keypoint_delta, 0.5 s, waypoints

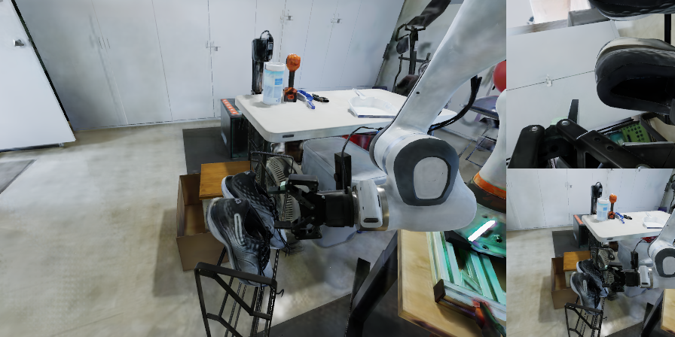R 54 335 345, -94 25 21, 21 96 -20, 88. Camera 370, 2 55 83, 100 -4 0

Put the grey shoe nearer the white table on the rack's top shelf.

R539487491502498499494490497
